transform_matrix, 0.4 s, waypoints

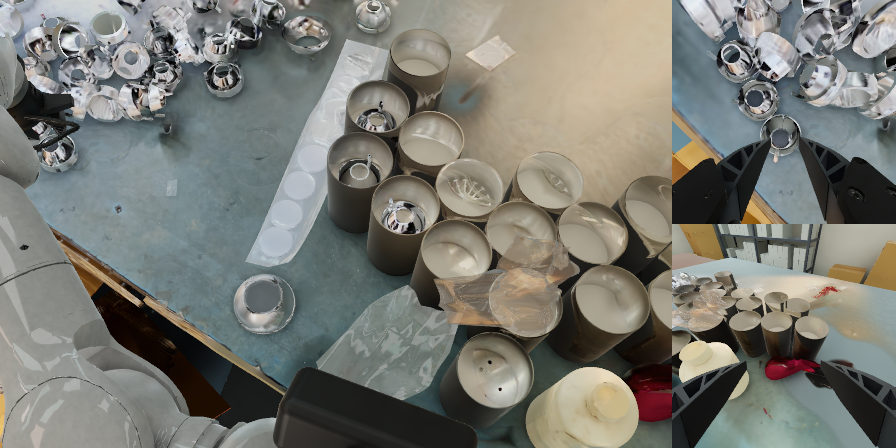R 255 -422 245, 76 29 -58, 36 -93 1, 89. L 396 667 71, 16 10 -98, 56 -83 1, 44. Camera -2 1 989, 41 16 -90, 36 -93 0
right matrix: 0.542 0.364 0.757 0.255 0.217 -0.931 0.292 -0.422 0.812 0.006 -0.584 0.245; gripper: 0.089
left matrix: 0.809 0.564 0.163 0.396 0.555 -0.825 0.102 0.667 0.192 0.008 -0.981 0.071; gripper: 0.044

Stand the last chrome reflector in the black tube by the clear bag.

left matrix: 0.808 0.569 0.154 0.392 0.558 -0.822 0.114 0.671 0.191 -0.006 -0.982 0.040
